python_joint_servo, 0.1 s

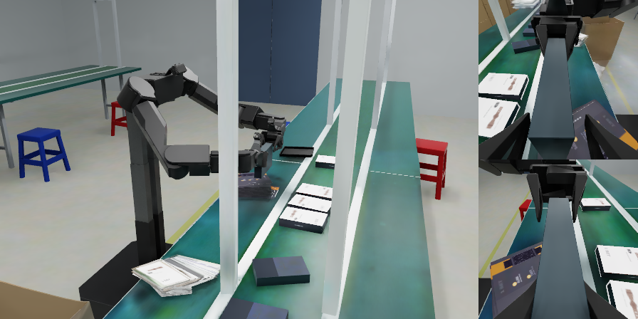R joints -52 25 51 -61 -48 66 17, 492 -29 212, -1 94 -34, 100 1 0, 30. L joints 50 -30 -45 61 51 -73 -21, 488 88 220, 0 -94 -35, -100 0 0, 59. Camera 993 -1665 832, -32 88 -34, 94 34 0
right.servo_j([-0.900, 0.445, 0.897, -1.072, -0.844, 1.150, 0.292])
right.gripper.move(0.030)
left.servo_j([0.867, -0.519, -0.782, 1.065, 0.881, -1.279, -0.371])
left.gripper.move(0.059)

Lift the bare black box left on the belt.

right.servo_j([-0.873, 0.509, 0.874, -1.119, -0.842, 1.146, 0.284])
right.gripper.move(0.000)
left.servo_j([0.873, -0.558, -0.761, 1.030, 0.876, -1.342, -0.339])
left.gripper.move(0.060)
